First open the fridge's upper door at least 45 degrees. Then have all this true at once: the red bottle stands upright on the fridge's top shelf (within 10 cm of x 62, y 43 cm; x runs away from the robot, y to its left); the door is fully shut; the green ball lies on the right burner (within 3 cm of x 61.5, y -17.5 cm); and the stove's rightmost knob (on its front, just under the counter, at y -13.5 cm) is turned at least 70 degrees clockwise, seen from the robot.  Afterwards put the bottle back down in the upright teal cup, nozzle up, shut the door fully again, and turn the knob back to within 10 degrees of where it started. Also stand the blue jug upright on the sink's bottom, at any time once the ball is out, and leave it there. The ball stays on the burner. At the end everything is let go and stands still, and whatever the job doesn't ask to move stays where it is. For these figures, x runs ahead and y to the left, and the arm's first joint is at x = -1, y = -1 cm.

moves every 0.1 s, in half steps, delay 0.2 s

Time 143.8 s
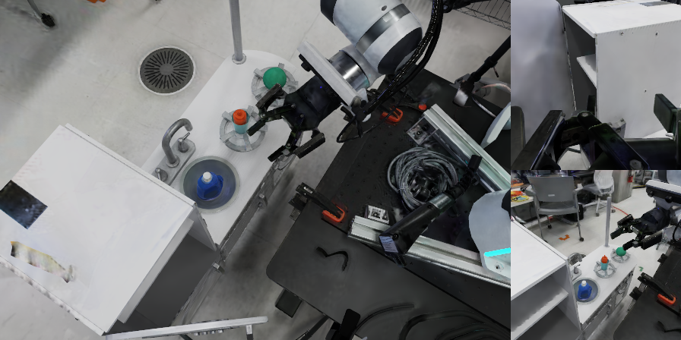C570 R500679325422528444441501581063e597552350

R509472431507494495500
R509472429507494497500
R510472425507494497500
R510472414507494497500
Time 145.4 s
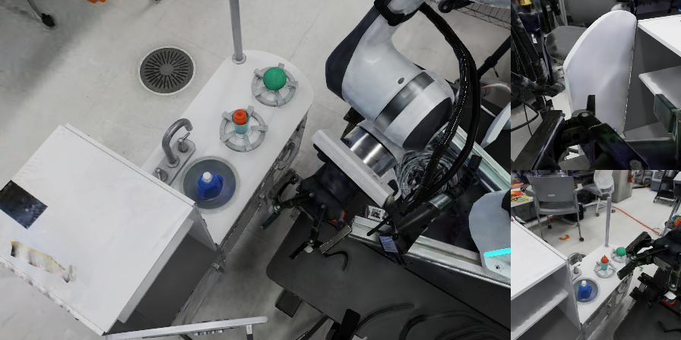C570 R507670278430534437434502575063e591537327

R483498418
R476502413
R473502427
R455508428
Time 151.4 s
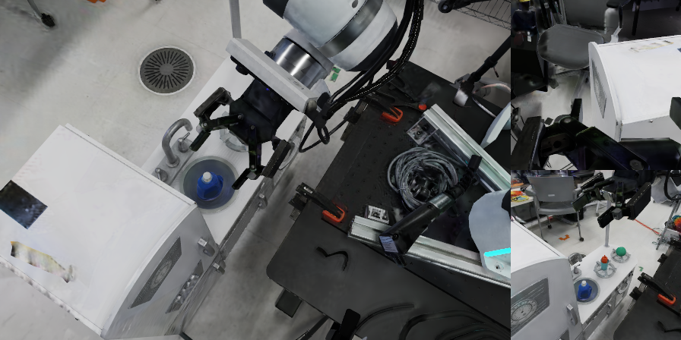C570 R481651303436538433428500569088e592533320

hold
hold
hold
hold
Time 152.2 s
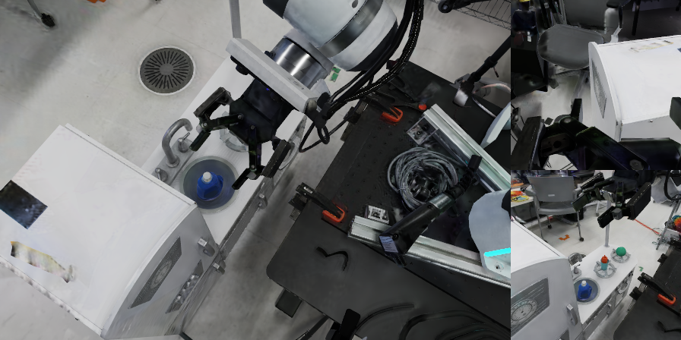C570 R481651303436538433428500569088e592533320

hold
hold
hold
hold
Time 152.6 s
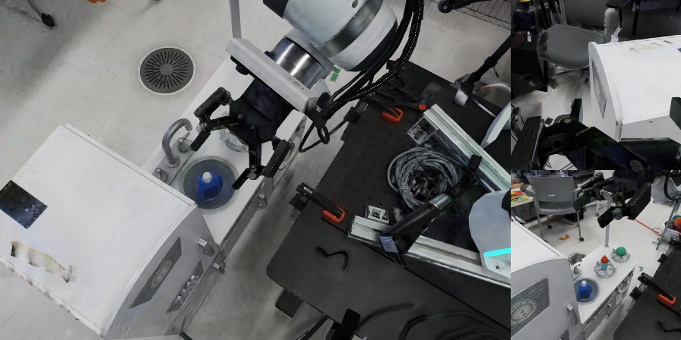C570 R481651303436538433428500569088e592533320

done
